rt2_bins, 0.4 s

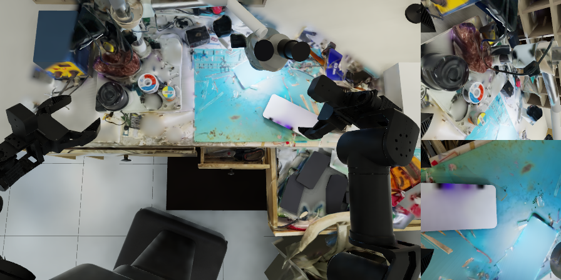R 597 -236 69, 4 36 -93, 99 -11 0, 94. L 391 323 138, 82 -23 -52, -27 -96 0, 94. Camera 314 -31 849, 15 4 -99, 35 -94 2

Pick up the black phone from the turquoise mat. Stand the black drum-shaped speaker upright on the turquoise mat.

0 127 133 112 128 128 128 0 137 126 115 128 128 128 0
